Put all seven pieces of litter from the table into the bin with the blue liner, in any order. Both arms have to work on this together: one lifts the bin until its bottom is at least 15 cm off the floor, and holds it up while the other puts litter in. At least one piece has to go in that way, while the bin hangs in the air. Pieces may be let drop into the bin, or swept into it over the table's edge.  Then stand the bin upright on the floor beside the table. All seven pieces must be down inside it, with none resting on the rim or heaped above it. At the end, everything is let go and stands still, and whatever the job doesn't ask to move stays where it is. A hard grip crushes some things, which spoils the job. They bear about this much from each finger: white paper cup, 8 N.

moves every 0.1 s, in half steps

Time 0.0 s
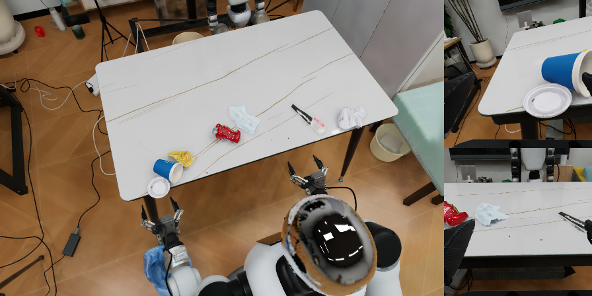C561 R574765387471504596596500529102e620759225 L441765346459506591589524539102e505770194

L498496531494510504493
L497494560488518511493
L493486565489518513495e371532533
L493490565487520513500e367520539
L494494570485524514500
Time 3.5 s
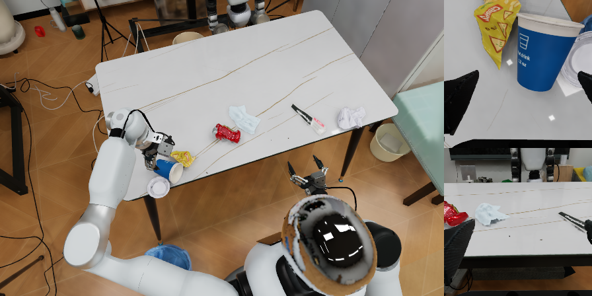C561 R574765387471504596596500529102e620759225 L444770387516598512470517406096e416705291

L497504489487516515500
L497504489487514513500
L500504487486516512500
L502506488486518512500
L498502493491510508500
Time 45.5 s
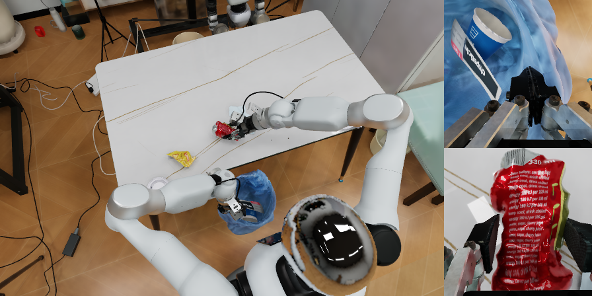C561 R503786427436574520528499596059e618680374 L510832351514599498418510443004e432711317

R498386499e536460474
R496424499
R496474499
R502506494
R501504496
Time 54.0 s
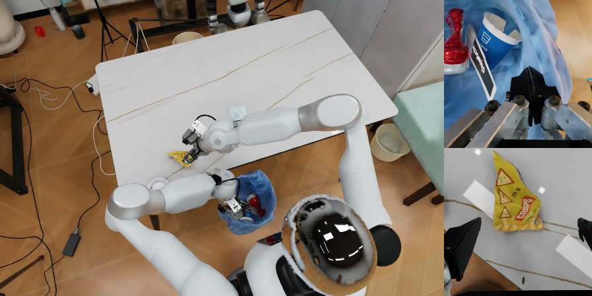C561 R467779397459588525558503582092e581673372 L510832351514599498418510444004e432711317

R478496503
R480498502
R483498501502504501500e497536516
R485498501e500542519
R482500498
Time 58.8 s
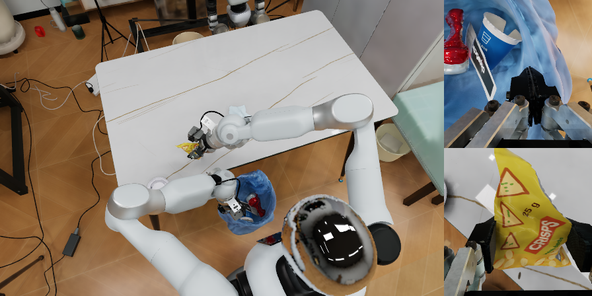C561 R470777397452585520552510585058e594682377 L510832351514599498418510444004e432711317

R556504476494496511490e566476492
R575508478492496510490
R548508482494498504490
R544508476496496505490
R554508478498496508490
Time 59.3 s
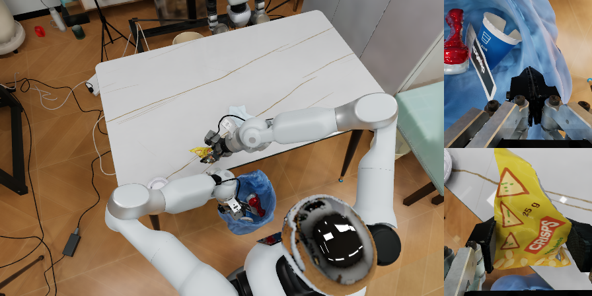C561 R485778393444582515548518586058e611681375 L510832351514599498418510444004e432711317

R571516477496498507490e575496483
R542510476496496505490e540486486
R541512478499496504490
R553516480501496504490
R568524474499496504490
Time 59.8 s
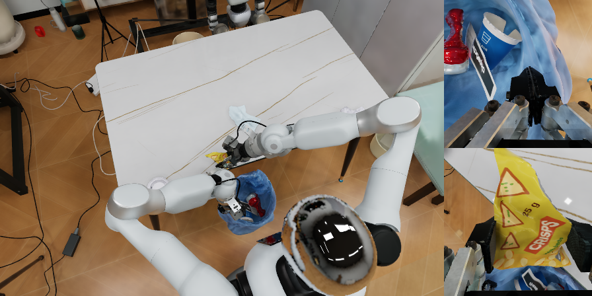C561 R499783388441580512545521587058e626681372 L510832351514599498418510444004e432711317

R541514478
R538518479
R547524480501496503490
R561534474502496501490
R538522479
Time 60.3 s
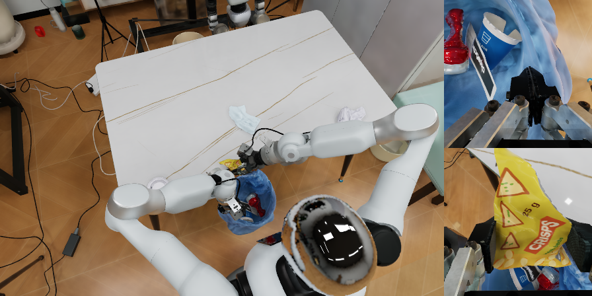C561 R511789384440579512543520588058e638685368 L510832351514599498418510444004e432711317

R535524476502498501490
R545530479506496500490
R558544471505496497490
R535526478
R534530480505498497490
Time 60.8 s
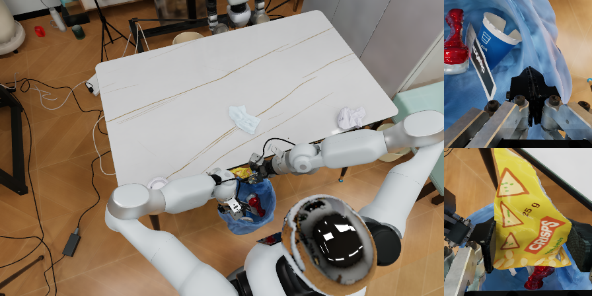C561 R522796379440579514541515590058e646689364 L510832351514599498418510444004e432711317

R540538481510496495490
R546544475506498494490
R542542474508498494490
R544546476510496495490
R528532478505498497490
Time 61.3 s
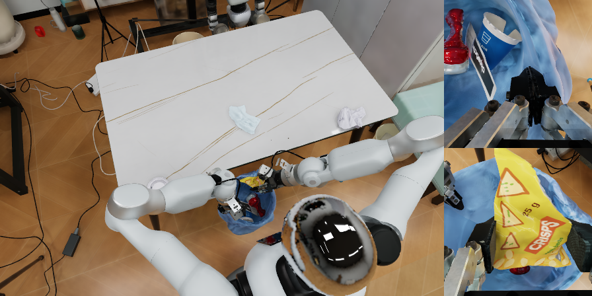C561 R533807374444581519539506592058e650693362 L510832351514599498418510444004e432711317

R521524486503500497490
R520524490508498496490
R521522488
R512514489
R503504497500500500528
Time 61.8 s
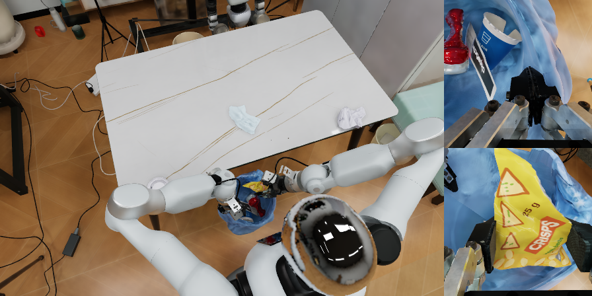C561 R537812372445581521539502592059e652695361 L510832351514599498418510444004e432711317

R502502501501500498528
R499498502502500501525
R497498501502500501509
hold
hold
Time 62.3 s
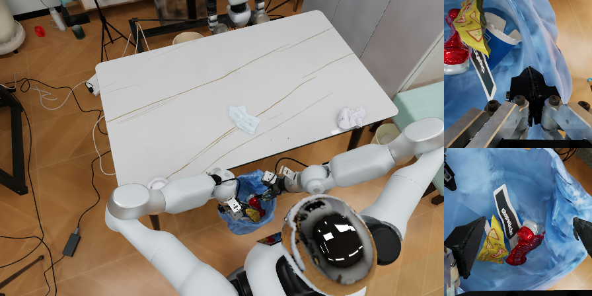C561 R537812372446581522539501592085e652695361 L510832351514599498418510444004e432711317

hold
hold
R500474500
R500450500
R496420501
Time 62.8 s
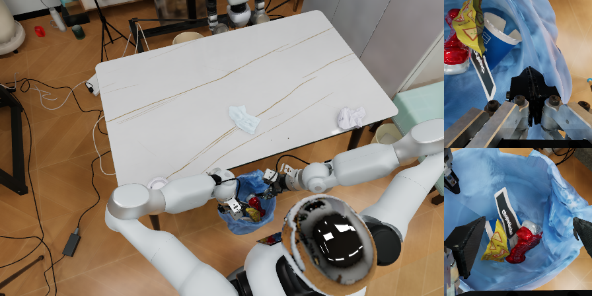C561 R538806372447582522539501592085e654693358 L510832351514599498418510444004e432711317

R496404499
R494436500
R494478498
hold
hold
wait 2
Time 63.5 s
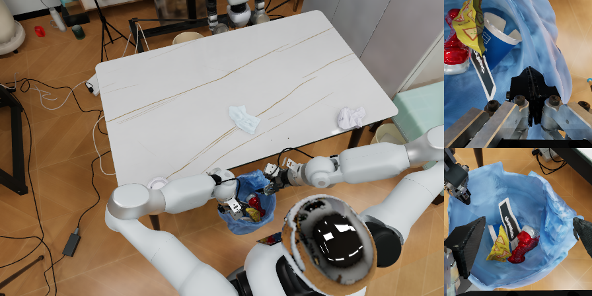C561 R537796372446581522539501592085e658690354 L510832351514599498418510444004e432711317

R478492516493498502517
R453484533487494506517
R443476557491496508513
R467486544494500504500
R464486539494498504500
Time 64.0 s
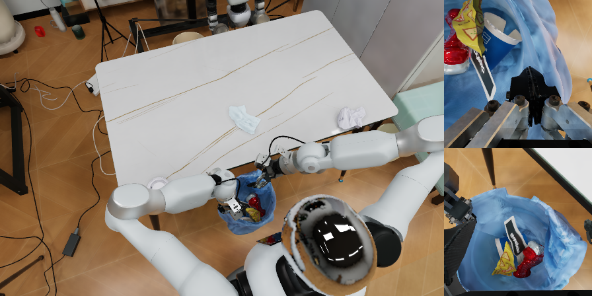C561 R528792378442580514535509593101e652687359 L510832351514599498418510444004e432711317

R451484539490496505500
R441478552489496507500
R463486541494498504500
R464488539494498504500e460482520
R449484534492494506500e445482526
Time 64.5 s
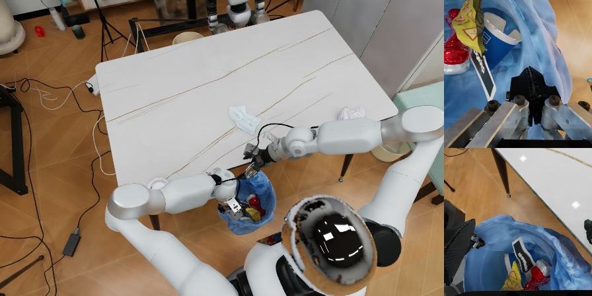C561 R516789384438578503530520593101e642684365 L510832351514599498418510444004e432711317

R439480550492494506500
R462486540494498504500
R459488535496498505500
R444484528494494506500
R432480534494492506500
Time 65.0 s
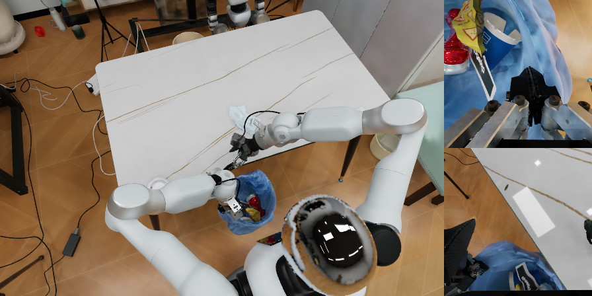C561 R503785390434575494523528593101e629683371 L510832351514599498418510444004e432711317

R458486532497496503500
R458488526497496503500e451492513
R442488517496492505500e438494515
R430484521498488508500
R457490522498494506500
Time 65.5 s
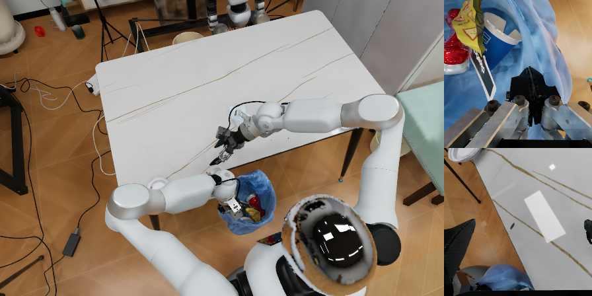C561 R487781394431571485514533593101e613683376 L510832351514599498418510444004e432711317

R454490519501494504500
R437490505501490504500
R424486500503486505500
R453492508503492503500
R456494500505492504500
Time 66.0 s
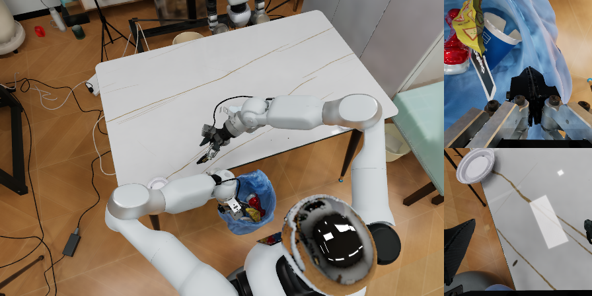C561 R474780395431569480505532594101e601685378 L510832351514599498418510444004e432711317

R443496488507488504500e445500501
R428494476509484505500e434504502
R457496490506490502500
R460498487508490502500
R449500475511488504500
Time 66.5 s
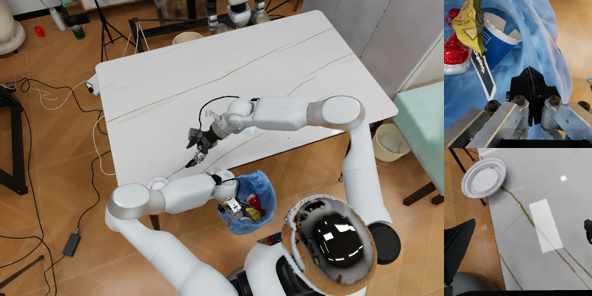C561 R461779389431569476493526596101e590686378 L510832351514599498418510444004e432711317

R437500456513484504500
R460500474510490503500
R464500474510490501500e482520503
R459506465516488501500e479522501
R450502448515486505500
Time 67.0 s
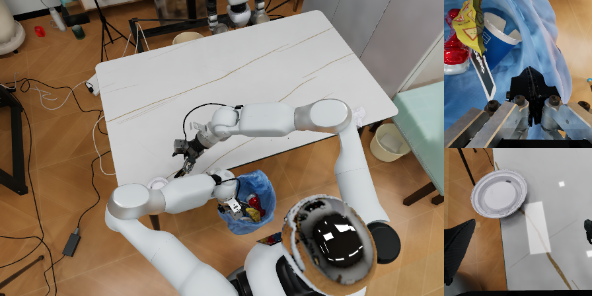C561 R449780380433570477481514597101e582689378 L510832351514599498418510444004e432711317

R465502459510490503500
R474504470508492501500
R476504475510492501500e487520502
R475502473510492501500e492524504
R482502477506496502500
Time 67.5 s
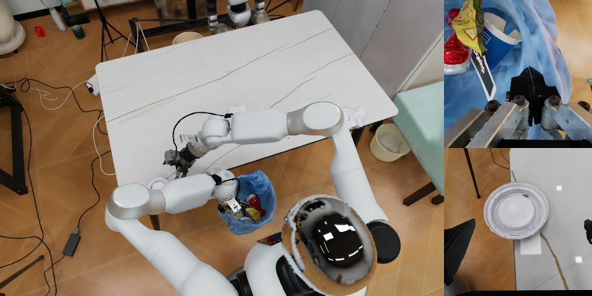C561 R443781372434572477474506596101e577691377 L510832351514599498418510444004e432711317

R485502482504496501500
R488502486504496501500
R487500489504496501500
R488500492504498501500e499518504
R489500490504498501500e501522504
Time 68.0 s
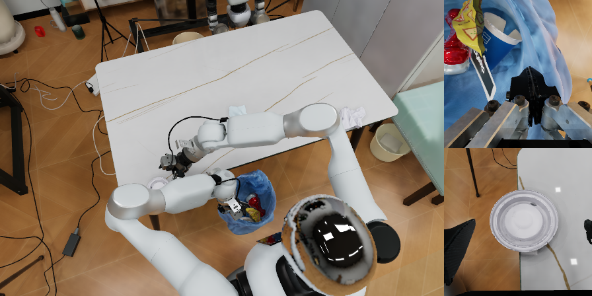C561 R440782368434572478470503595101e575693377 L510832351514599498418510444004e432711317

R490500491504498501500
R494498494
R497498497
hold
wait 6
R489528496
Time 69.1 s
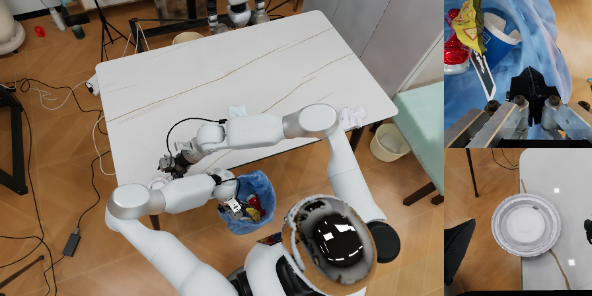C561 R439782367434572478470501595101e574695377 L510832351514599498418510444004e432711317

R478556491
R484550491501500498500
R490538499
R484534503e493548502
R488538498e494554504
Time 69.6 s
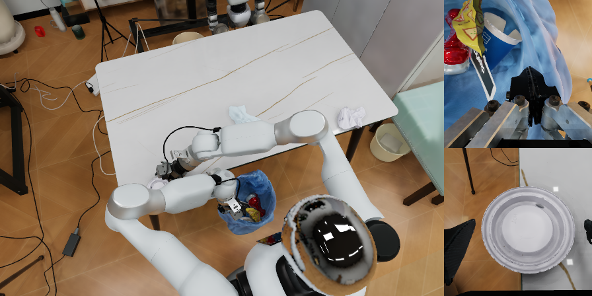C561 R435793365435573479469500595101e569702377 L510832351514599498418510444004e432711317

R491526495
R492512504
R496508501
R497504501500500500460
R499502502500500500460e504514501
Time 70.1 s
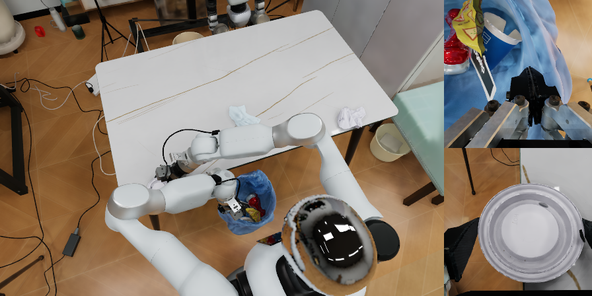C561 R433796365435573479469500595091e568706377 L510832351514599498418510444004e432711317

R499502502500500500460e506514502
R501504498498500499460
R501502498500500500460
R502502501500500500460
R502472501
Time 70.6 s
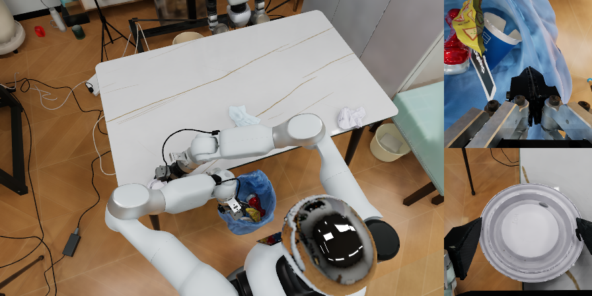C561 R433796365434572479470500595088e569708377 L510832351514599498418510444004e432711317

R500442500
R496402499
R497384497
R497424497
R497474497
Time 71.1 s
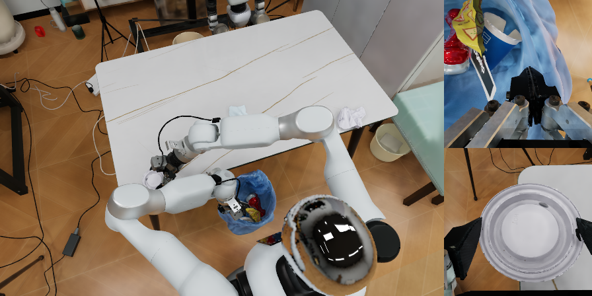C561 R433776365434572479470500595088e572697377 L510832351514599498418510444004e432711317

R504504495
hold
hold
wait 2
R525490513497498501490
R551480525495494503490
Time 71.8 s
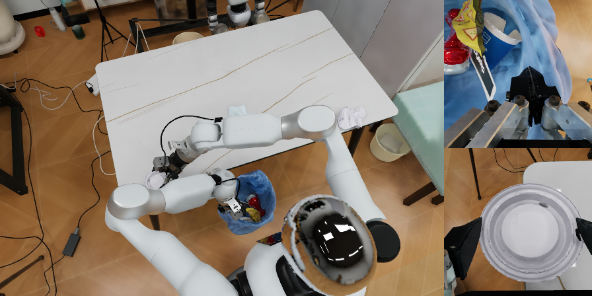C561 R437776366435572476468502595088e574697378 L510832351514599498418510444004e432711317

R562476537496494505490
R539486521497496503490
R542488514496494501490
R553482517495492503490
R565480538497496503490
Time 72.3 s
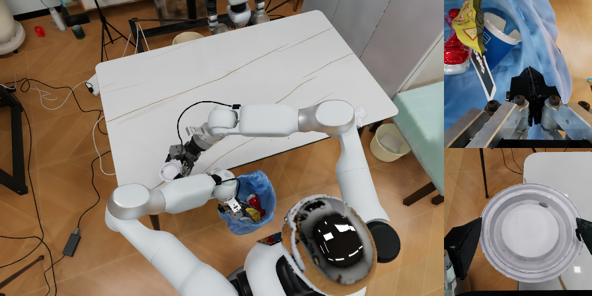C561 R450771373434569470463505593088e587695380 L510832351514599498418510444004e432711317

R543488523
R542490514497496501490
R556488514495492503490
R570490531496494501490
R544492521
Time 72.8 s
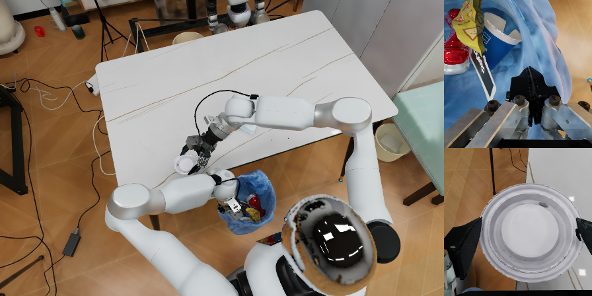C561 R463768378435567465459507591088e598693380 L510832351514599498418510444004e432711317

R543494516498498499490
R558496515498496499490
R572500526496496499490
R546500513
R545506511499498496490
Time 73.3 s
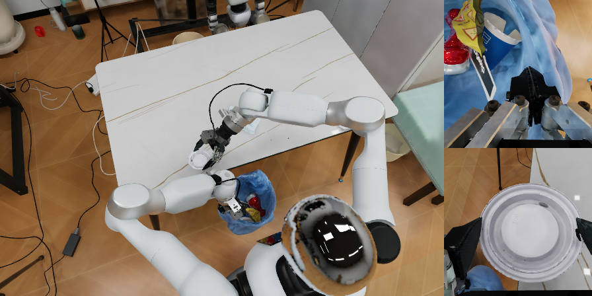C561 R477768382436567462457510589088e608693379 L510832351514599498418510444004e432711317

R560508509500498494490
R572510511500498494490
R549508505
R545516498502498494490
R556524495501498492490
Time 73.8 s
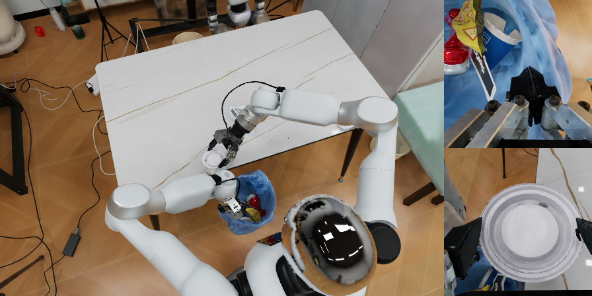C561 R492771383441570461456512589088e616691378 L510832351514599498418510444004e432711317

R568530497501500490490
R547520497501500492490
R542524488501500490490
R549536487504500489490
R559546486504502487490
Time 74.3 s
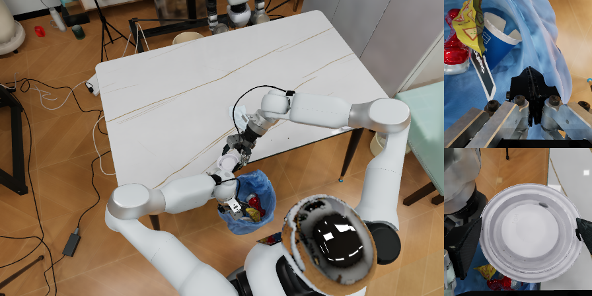C561 R505779382447576463458514590088e623690375 L510832351514599498418510444004e432711317

R540532488503502490490
R533532483504502489490
R540544481507502485490
R548552476506502483490
R532534479503502490490
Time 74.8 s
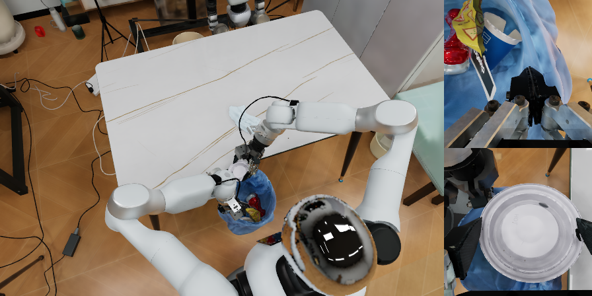C561 R516789378456584468462515591088e627689374 L510832351514599498418510444004e432711317

R528536480504502489490e499482496
R535548478507504485490e493478496
R537552472507502485490
R537552470505504485490
R537556472506504483490
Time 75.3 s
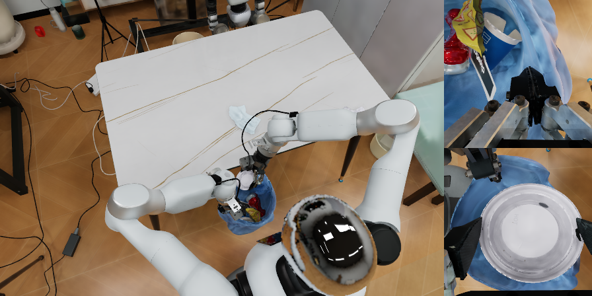C561 R524801374465590474468514594088e627686373 L510832351514599498418510444004e432711317

R525536476504502489490e477476501
R517526480502502492490e471468499
R518528489505502491490
R519528487503502490490
R510516489
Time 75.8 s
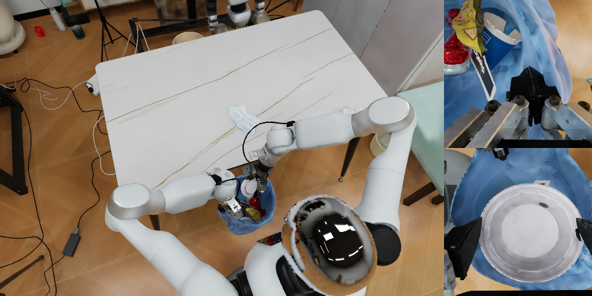C561 R529809370472593477471514595088e623684374 L510832351514599498418510444004e432711317

R504506495501500498515e482478498
R503504499500500500515e482478498
R501500503502500501513
R501500503502500501505
hold
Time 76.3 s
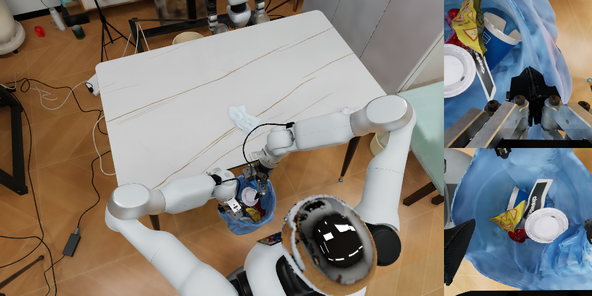C561 R529809369472593478471514595101e620681373 L510832351514599498418510444004e432711317

hold
hold
R499476502
R499450502
R498422499
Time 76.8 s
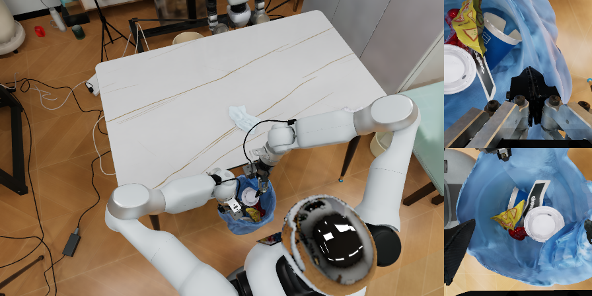C561 R529803369472594478471513595101e622677371 L510832351514599498418510444004e432711317

R499406497e500424462
R496440499e490440472
R501482503
R506504496
hold
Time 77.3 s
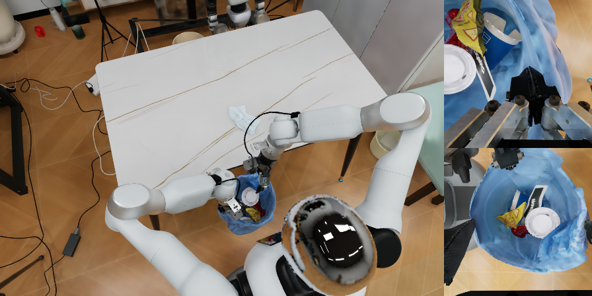C561 R529793369472594478471513595101e622668367 L510832351514599498418510444004e432711317

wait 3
R498490527503512499496
R493478554504522499500
R488470574508526502500e493468483
R489472578510526503500e485462480
R493476580510526501500
